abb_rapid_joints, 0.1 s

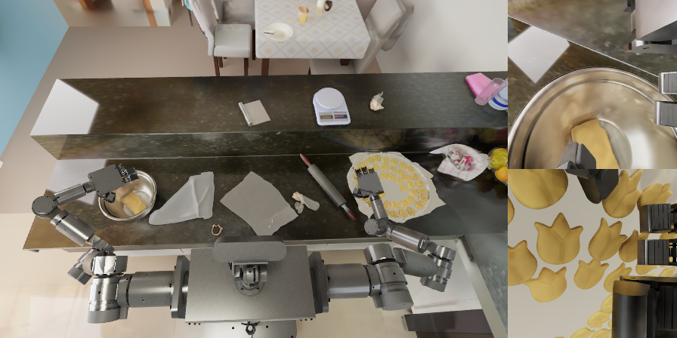R joints -100 28 -136 95 84 53 121, 510 -604 22, 23 -27 -94, -88 35 -31, 31, tips -60 -71 133, -66 -110 132, -42 -126 130, -6 -90 63. L joints -103 -51 -144 80 -94 -113 -82, 455 558 195, 13 35 -93, 87 -49 -6, 74, tips -58 71 137, -72 152 129, -52 182 130, -11 105 32. Camera -102 6 1257, 50 -3 -86, -4 -100 2
T_ROB_R: MoveAbsJ [-99.7,27.9,-136.3,95.5,83.9,52.7,121.2], vmax, fine, tool0;
T_ROB_R: g_MoveTo 30.9;
T_ROB_R: Set_thumb [-59.8,-71.0,132.9];
T_ROB_R: Set_index [-66.3,-109.6,132.3];
T_ROB_R: Set_middle [-41.8,-125.7,130.1];
T_ROB_R: Set_ring [-5.7,-89.7,63.0];
T_ROB_L: MoveAbsJ [-103.1,-50.6,-143.7,80.3,-93.5,-112.8,-81.9], vmax, fine, tool0;
T_ROB_L: g_MoveTo 74.5;
T_ROB_L: Set_thumb [-58.0,70.8,136.9];
T_ROB_L: Set_index [-72.3,152.1,129.2];
T_ROB_L: Set_middle [-52.0,181.6,129.9];
T_ROB_L: Set_ring [-11.0,104.9,32.4];

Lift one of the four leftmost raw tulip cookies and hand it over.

T_ROB_R: MoveAbsJ [-99.8,27.3,-135.4,96.9,86.0,53.4,121.2], vmax, fine, tool0;
T_ROB_R: g_MoveTo 42.6;
T_ROB_R: Set_thumb [-59.5,-66.5,136.5];
T_ROB_R: Set_index [-68.0,-113.0,134.5];
T_ROB_R: Set_middle [-43.6,-129.7,132.6];
T_ROB_R: Set_ring [-5.7,-89.7,62.9];
T_ROB_L: MoveAbsJ [-103.0,-50.5,-143.4,80.1,-93.4,-112.8,-81.6], vmax, fine, tool0;
T_ROB_L: g_MoveTo 76.0;
T_ROB_L: Set_thumb [-57.8,71.2,136.6];
T_ROB_L: Set_index [-72.2,151.9,129.1];
T_ROB_L: Set_middle [-51.8,181.1,129.9];
T_ROB_L: Set_ring [-11.0,104.9,32.3];
